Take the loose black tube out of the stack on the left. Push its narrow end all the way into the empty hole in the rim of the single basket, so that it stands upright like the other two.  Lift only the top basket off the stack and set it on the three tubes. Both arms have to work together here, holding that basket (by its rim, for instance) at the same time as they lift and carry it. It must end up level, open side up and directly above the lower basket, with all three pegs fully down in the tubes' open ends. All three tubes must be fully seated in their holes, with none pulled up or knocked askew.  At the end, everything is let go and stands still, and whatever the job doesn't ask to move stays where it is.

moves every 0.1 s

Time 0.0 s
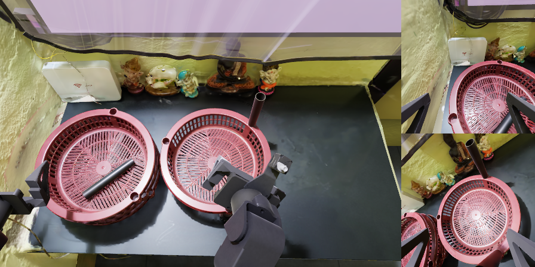C564 R513637299497562579584543469099e503649195 L401634302500536593600502500099e389647186

L504503502498502501500e500500502
L515512505494507502500e499500508
L527522511489513504500e497499518
L538534514484519507500e496498527
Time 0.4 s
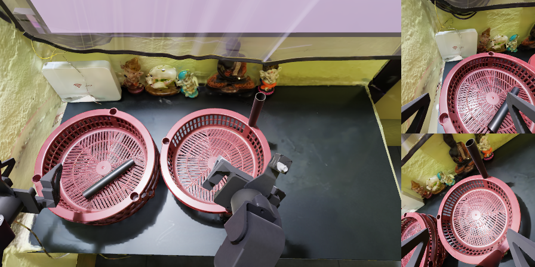C564 R513637299497562579584543469099e503649195 L409640304510546588599506485099e389647190

L542541512481523510500e494497533
L538545507479525513500e492495535
L533545502478525515500e492493537
L524541499479524516500e492492537
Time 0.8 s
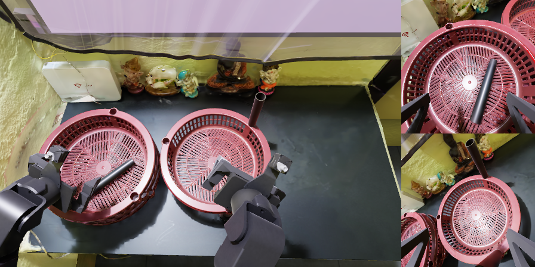C564 R513637299497562579584543469099e503649195 L423654305526569568587514453099e387646202

L516536497482522516500e493491534
L506530497485518516500e494491529
L501523497488514513500e495493522
L499514498493508507500e496495514
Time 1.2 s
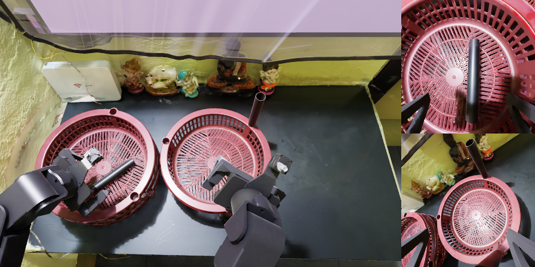C564 R513637299497562579584543469099e503649195 L429665303525587543566518427099e386643214

L497507500497502503500e497497506
L497505499
L498504499
L498503499
L498503499
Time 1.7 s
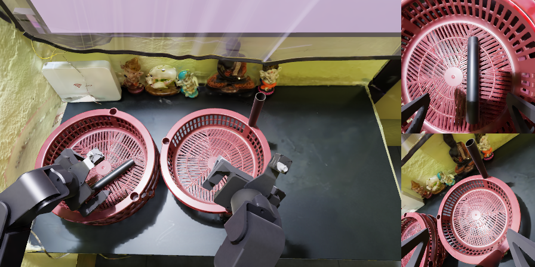C564 R513637299497562579584543469099e503649195 L428666303524588542565518426099e385642215

L498502500
L498501500
hold
hold
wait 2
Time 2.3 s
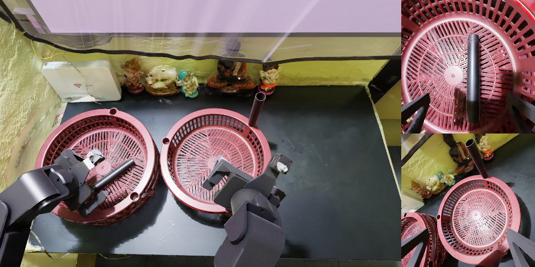C564 R513637299497562579584543469099e503649195 L428666303523588541564518426099e385642215

L501505500498500498479
L501510500496500497479
L500517500494500495460
L499518500494500495468
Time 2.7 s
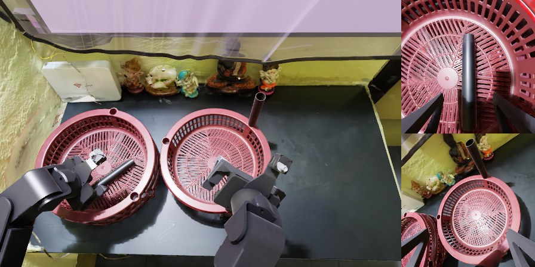C564 R513637299497562579584543469099e503649195 L429670303528589536564511424055e385642216

L497518500494499496480
L497513501496499496493
L497510501497499497495
L497508501498499498500
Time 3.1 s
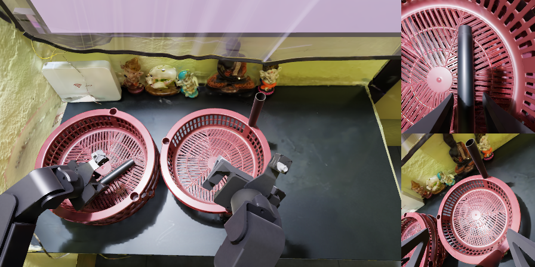C564 R513637299497562579584543469099e503649195 L429676302531590531564504423037e385641217

L497507501498499498500
L497505501
L497505502499499498500
L497505502499499498500e494498502
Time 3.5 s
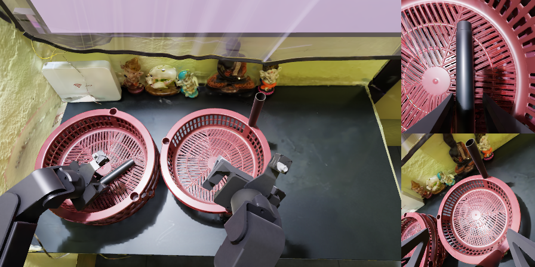C564 R513637299497562579584543469099e503649195 L429678303533590529564501424037e384641217

L497504501e494498502
L497502500499500500463
L502501500500500499463
L502500500500500499478
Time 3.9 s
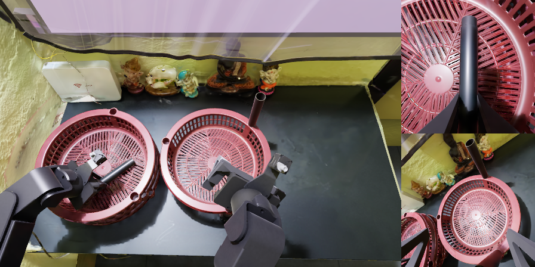C564 R513637299497562579584543469099e504649195 L428679303533590529565501424021e383640217

L502500500500500500480
L502500500500500500480
L502500500500500499480
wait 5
R502499501501497499500 L501494500503500500490
R504498501501495498500 L503488501505500499490
R511496501502491496500e545499500 L506473503511501498490
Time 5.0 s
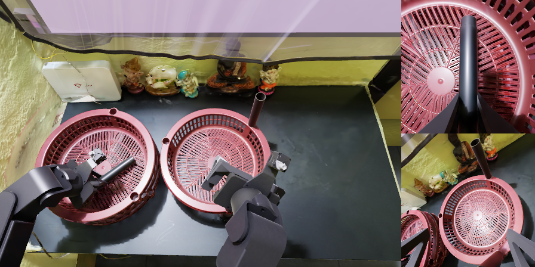C564 R512636299495561579586543472099e505649195 L428677304534589531565502424021e383641217

R515494502502487494500e558497499 L509464503515501498490
R516496501501490491500 L507470501512501499490
R509497501502491496500 L510471505509502501490
R506496502502488497500 L514469509508503503490
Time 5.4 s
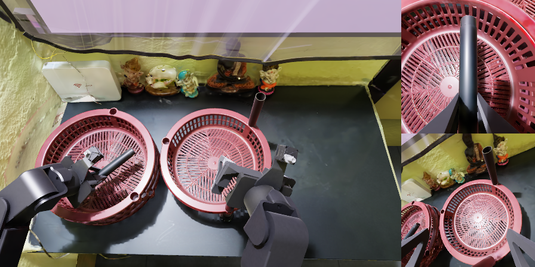C564 R514633300482558580592539492099e523647195 L431667305534584543564512424021e383641216

R517498501501490494500 L518466512508504503490
R521499502501490494500 L526462518508508505490
R516498503502488494500e542488500 L527465519506510508490
R518499503501491494500e539487501 L524471517504508507490
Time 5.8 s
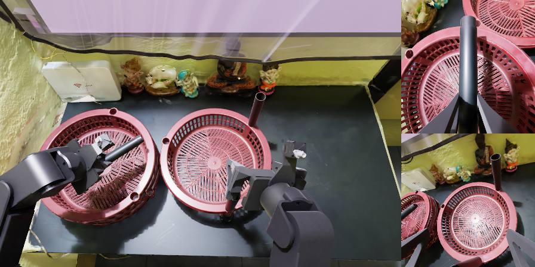C564 R519631300473557578594533508099e537644195 L438654312531583546555524420021e386638226

R519498504501488493500 L522480515503509509490
R515496505502484494500 L521489513503512512490
R524494507503484492500 L521490515503513514490
R524493507503484493500 L521488515503513514490
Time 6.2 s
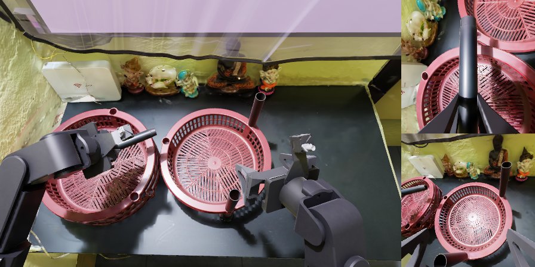C564 R522629300458556571591524534099e552637196 L444649318523586545536536414021e388631238

R526494508503486492500 L522489514503513514490
R525494508503485493500 L521491514503513515490
R523494507502484493500 L521491513503514515490e508474532
R524495508502485492500 L520490514503513514490e509473531
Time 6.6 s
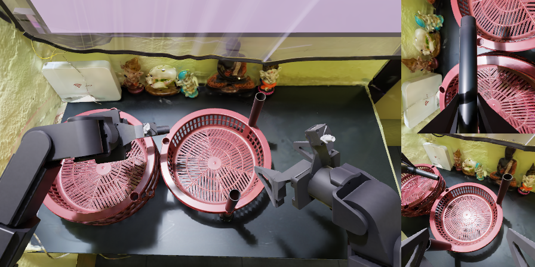C564 R530625301447557563581512557099e566627200 L451645323514588546512545411021e391622250

R521495508502484493500 L517493512504513515490
R521496507502484493500 L515496511503513515490
R522496508501486493500 L515500506502514515490
R521496507501486494500 L512500507503513515490
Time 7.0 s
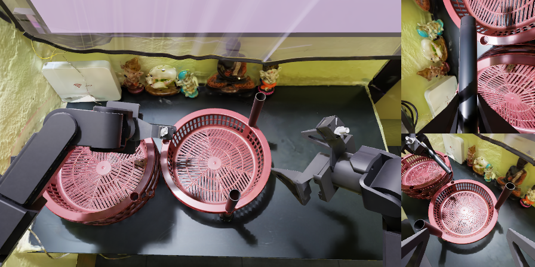C564 R535622302438559551565502576099e575616206 L455644328503587549485549414021e395613259

R516497506501490496500 L511501505503513514490
R515499506499495497500 L511502505503513515490
R508501503 L512501505504514515490
R506500503 L512500505504514515490
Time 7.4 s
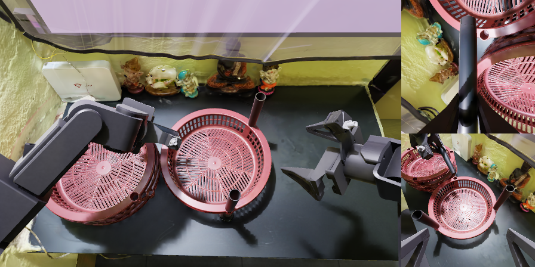C564 R538622304435561546558500581099e578611210 L457645330496585552463547420021e398606265

R505499501 L511500505503513515490
R504499501 L511500505503513515490
R504499501 L512500505504514515490
R504499501 L512500505504514515490
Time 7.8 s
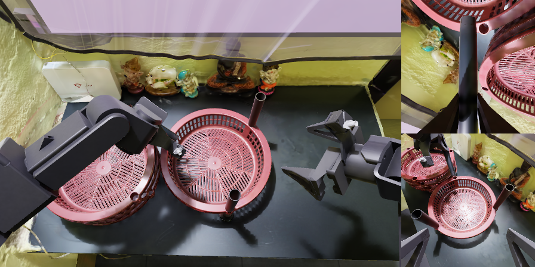C564 R538622304436561546558500581099e578611210 L461645333488580558437539433021e403596270

R503499501 L511500505504513516490
L511500505504513516490e520470512
L511500505503514515490e521469511
L509500506504514516490
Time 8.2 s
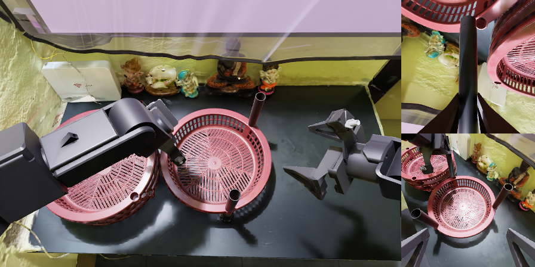C564 R539622304436561546558500581099e578611210 L463646335483575564419527447021e410585275

L509499507505513516490
L512502504503514516490
L511501505504514516490
L510500506505514516490
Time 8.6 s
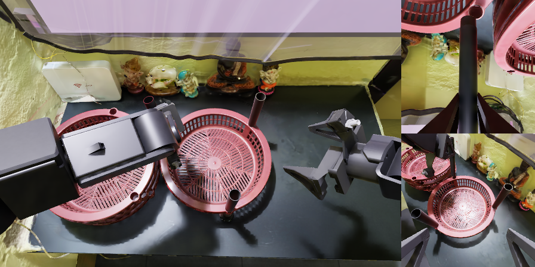C564 R539622304436561546558500581099e578610210 L466647338480568571407510464021e419578276

L507504502504512513490
L506505500503509510490
L505506500502508509490
L505503500502506506490
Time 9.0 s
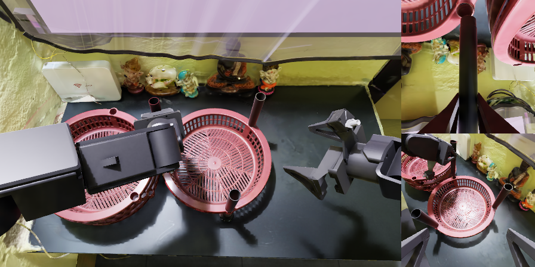C564 R539622304436561546558500581099e578610210 L466649338479563575403498475021e425576275

L506502499502505505490
L505503499502505505490
L506502499501504503490
L506500498
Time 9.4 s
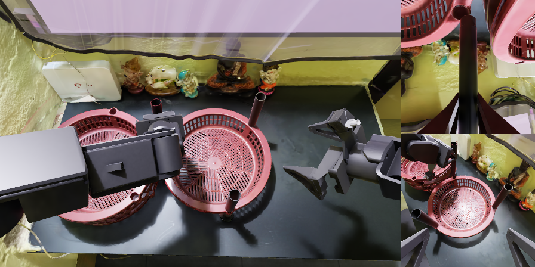C564 R539622304436561546558500581099e578610210 L466651338480561577402494479021e427576275

L505498499
L505498499
L505498499
L505499499
L505499499
L504499499
L502499499
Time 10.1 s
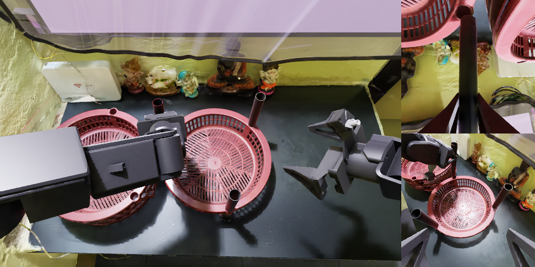C564 R539622304436561546558500581099e578610210 L468650338480560577402494480021e427575275

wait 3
L501500499
L502500498
L504500498
L505500497
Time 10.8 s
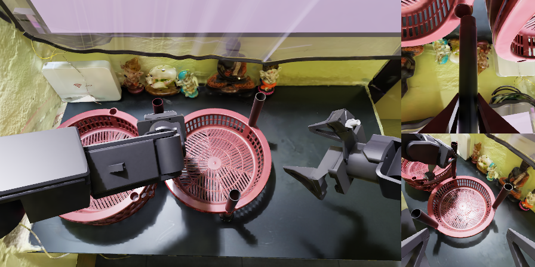C564 R539622304436561546558500581099e578610210 L468650338480560577402493480021e427575275

L505500497
L504501498
L503501498
L503501498
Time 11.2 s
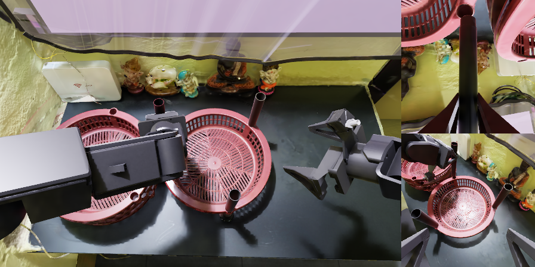C564 R539622304436561546558500581099e578610210 L468650338480560578402493480021e428575275

L502501498
L501501499
L501501499
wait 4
L500505500
L501508500
L499512496
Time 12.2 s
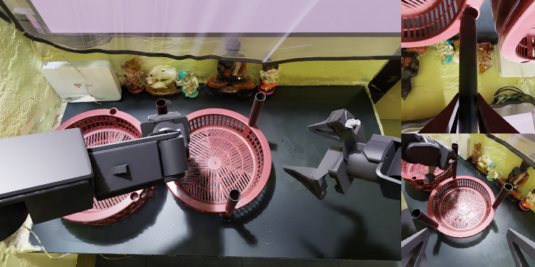C564 R539622304436561546558500581099e578610210 L470651337481560578402494481021e428576275

L496514493
L494514493
L494512494
L494513494
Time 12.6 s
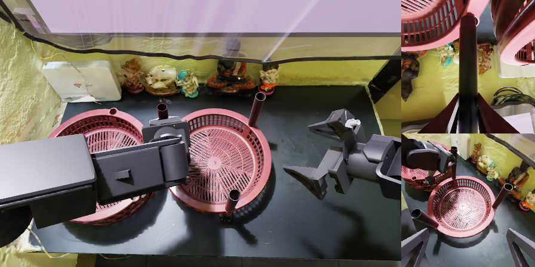C564 R539622304436561546558500581099e578610210 L470652336481558579402494481021e429578274

L495514494
L495515494
L494517494
L494518491500500500490
